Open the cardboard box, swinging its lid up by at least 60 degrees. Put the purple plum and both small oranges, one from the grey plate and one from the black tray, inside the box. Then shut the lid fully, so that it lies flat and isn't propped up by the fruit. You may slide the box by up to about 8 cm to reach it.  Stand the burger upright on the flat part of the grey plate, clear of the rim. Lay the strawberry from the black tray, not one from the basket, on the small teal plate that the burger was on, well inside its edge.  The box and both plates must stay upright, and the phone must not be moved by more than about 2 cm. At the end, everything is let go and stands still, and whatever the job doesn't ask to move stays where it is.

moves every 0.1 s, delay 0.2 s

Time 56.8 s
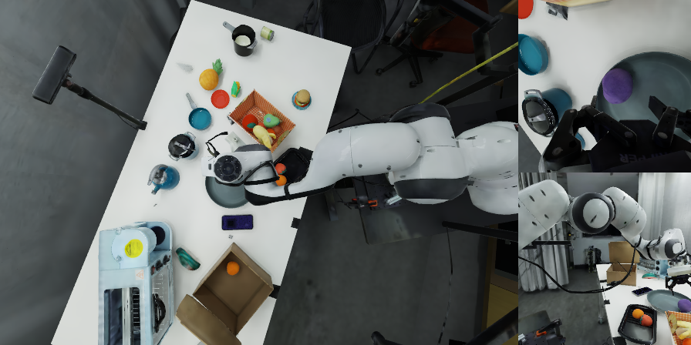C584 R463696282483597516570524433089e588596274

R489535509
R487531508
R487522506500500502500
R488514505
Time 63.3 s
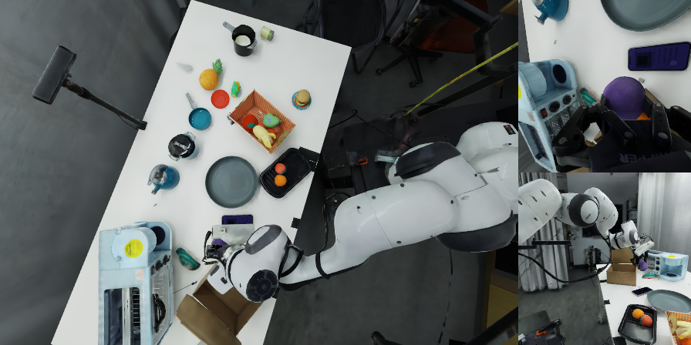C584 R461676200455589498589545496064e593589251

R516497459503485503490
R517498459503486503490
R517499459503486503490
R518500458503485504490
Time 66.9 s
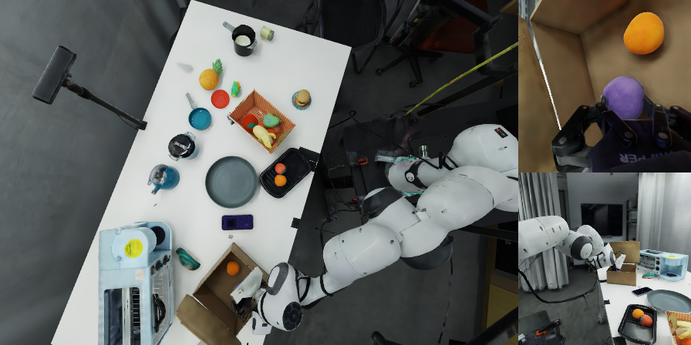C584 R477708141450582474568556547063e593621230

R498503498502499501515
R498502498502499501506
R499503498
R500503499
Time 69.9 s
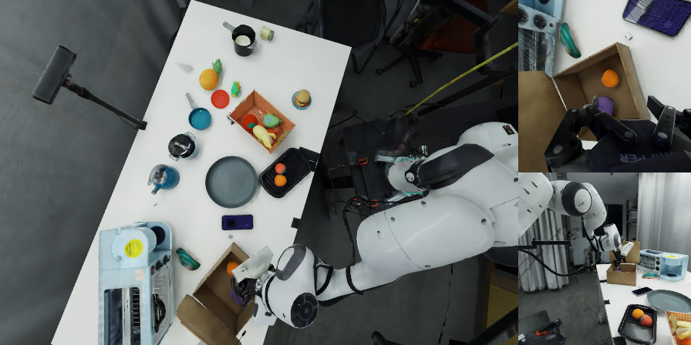C584 R486681175459590483580544540085e599578249

R537497547502504492500
R537497548502503493500
R537498547502503493500
R537499547502503493500
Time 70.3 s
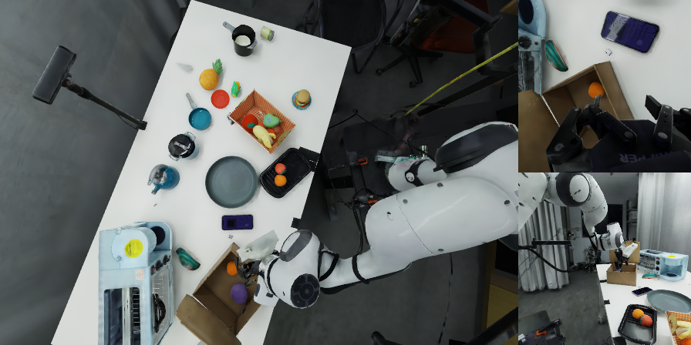C584 R491681189465593486586538535080e602572255

R536500546503503493500
R536500546503503493500
R535501545503503493500
R535502545502503493500
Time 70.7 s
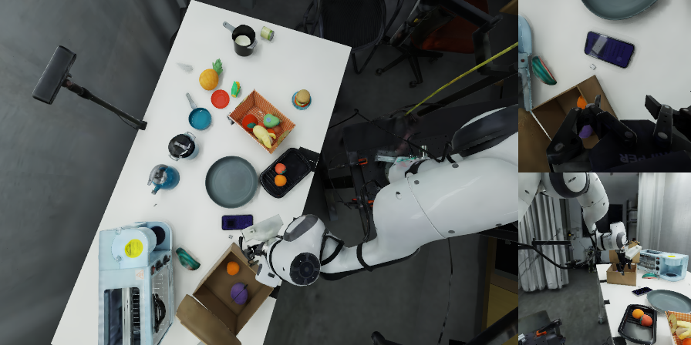C584 R497683205471595489590531531079e605567262

R534502545502504493500
R534503544502504493500
R534504544502503493500
R534505543502503494500
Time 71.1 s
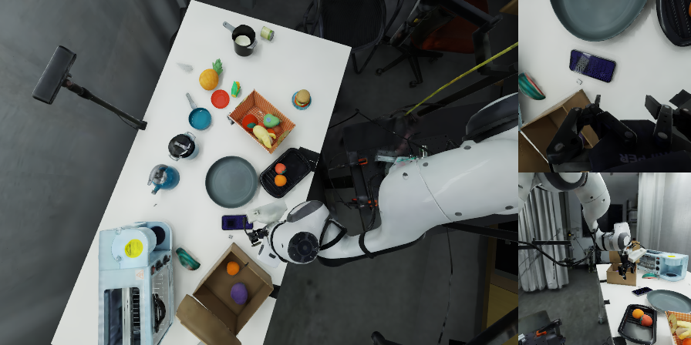C584 R502686218477597492594524526079e608564266

R533505542503503494500
R533506542503503494500
R532507542503503493500
R532507542502503493500
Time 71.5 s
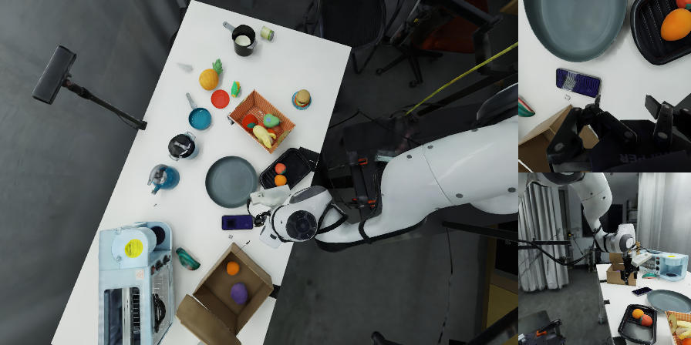C584 R507689230483598494596518522079e609562270

R531508543502504494500
R530508543503504494500
R530508543503503494500
R529507540503503494500
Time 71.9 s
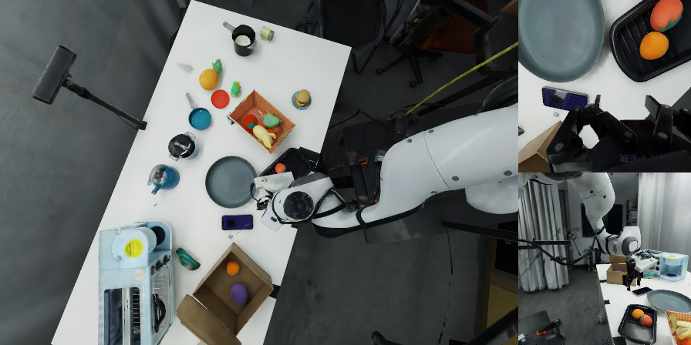C584 R512693242489599496598511518079e610561274

R527505535502503495500
R525503529502502496500
R521500519502501497500
R520499515502500497500
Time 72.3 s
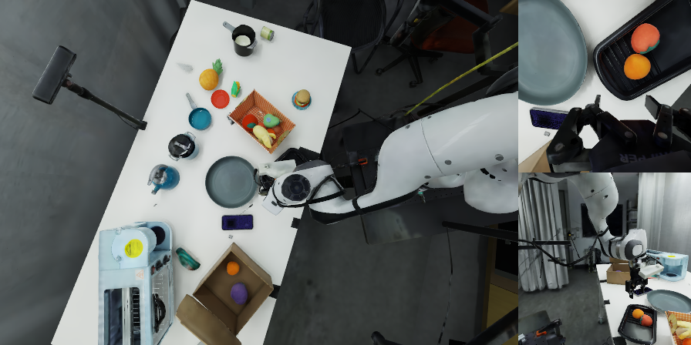C584 R516697254495600497599505513079e611561277

R518498513502500498500
R518498513502500498500
R517498513
R517498512502500498500
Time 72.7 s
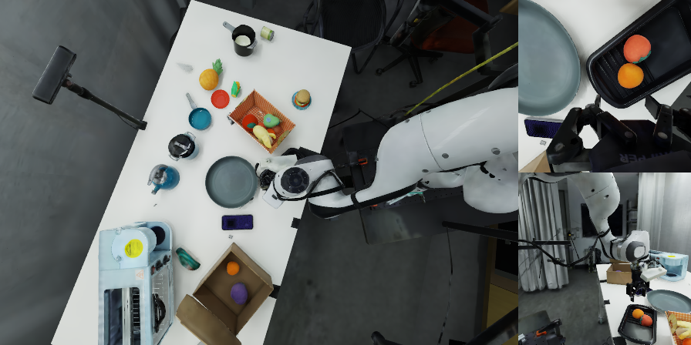C584 R518699259497600498599503512079e611561279

R517498511
R517498511501500498500
R516498511
R515497508
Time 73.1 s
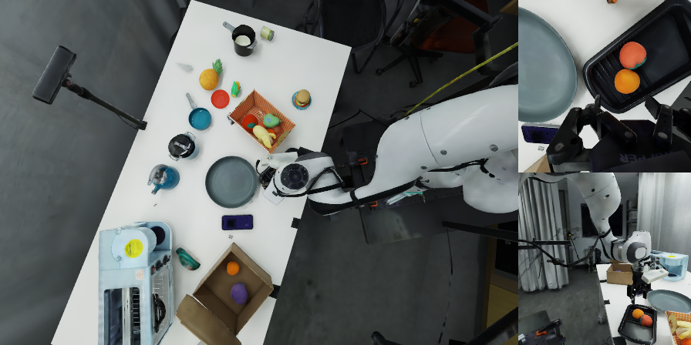C584 R520700262499600499599501510079e611562279

R514497506
R513496503
R513496501
R513496501
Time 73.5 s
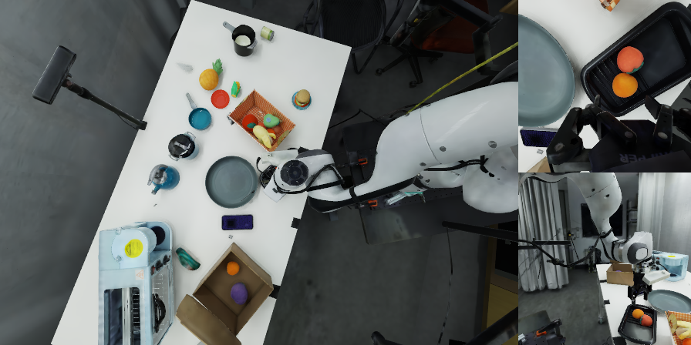C584 R520700264500600499600501510079e611561280

R513496501
R511495501
R508495501
R504496501
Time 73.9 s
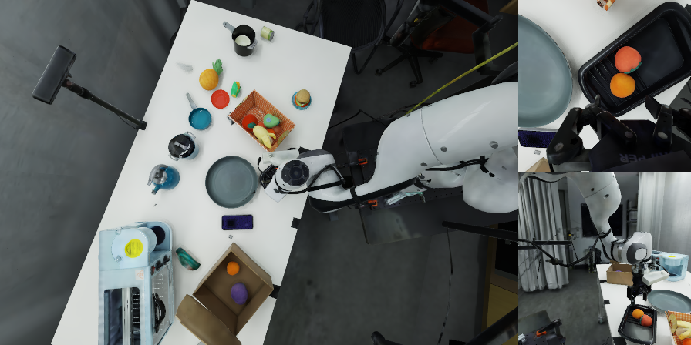C584 R522700264500600499599500510079e612561280

R502498500
hold
R498501499
R497502499
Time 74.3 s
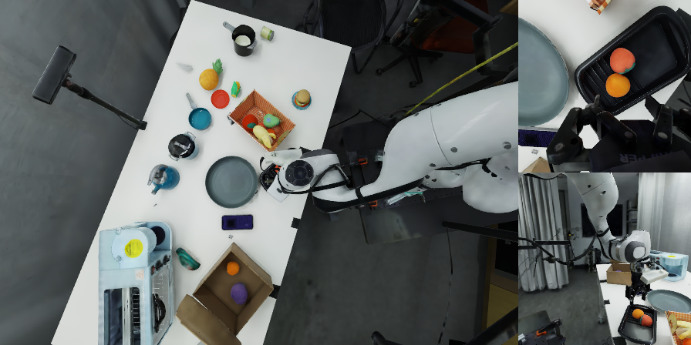C584 R524699265500600500599500511079e614559279

R497502499
R497502499
R497502499
R497502499
R497502499
R497502499
R497511504500500500492
R498521508500500500492
R498531508500500500494
R497538507
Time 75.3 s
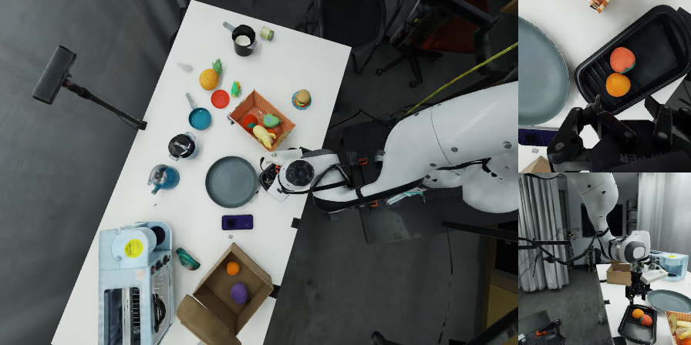C584 R524699264500600499599500511074e613560280

R497537505
R496534503
R494524502
R494517501
